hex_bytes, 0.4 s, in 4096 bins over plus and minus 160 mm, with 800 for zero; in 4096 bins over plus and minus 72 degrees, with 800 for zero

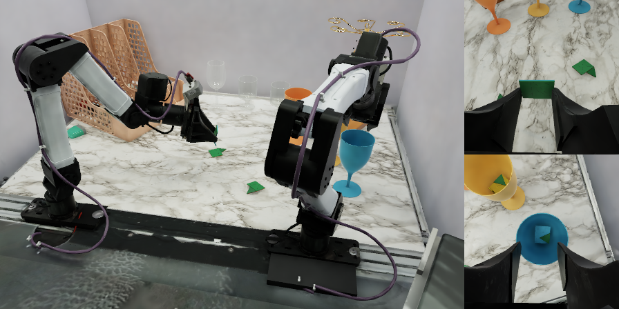R 309 473 838, 36 65 66, 88 -1 -48, 46. L -54 566 944, 97 22 8, 8 1 -100, 39. Camera 687, 0 56 83, 100 0 0

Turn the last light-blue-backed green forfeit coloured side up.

8196C16EE7AD7B88827B04CF78F73D80F7EB78F9B9
